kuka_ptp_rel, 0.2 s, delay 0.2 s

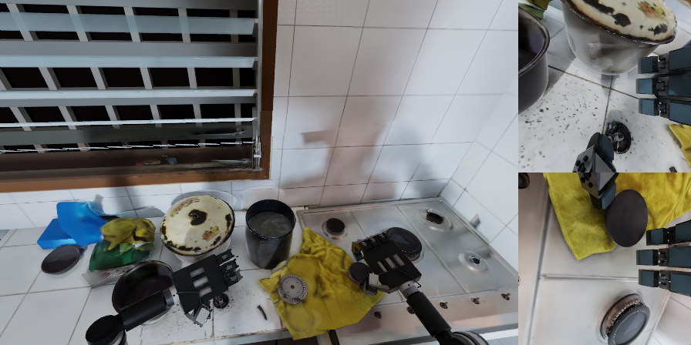R joints 92 -40 -126 -74 75 -36 -43, 494 -365 44, 10 -15 -98, -92 35 -15, 64, tips -111 -54 138, -131 -139 134, -97 -147 138, -73 -166 130. L joints -65 -94 -111 100 -90 -56 -42, 418 138 68, 34 30 -89, 91 -37 22, 67, tips -110 58 136, -127 135 137, -100 152 137, -75 171 129. Torso joints 137. Base. Camera 39 2 823, 79 0 -61, 1 -100 1

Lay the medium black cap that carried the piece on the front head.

R: PTP_REL {A1 0.38, A2 -0.07, A3 -0.64, A4 0.77, A5 -0.51, A6 -0.62, A7 1.21}
R: GRIP(62.5)
L: GRIP(65.6)
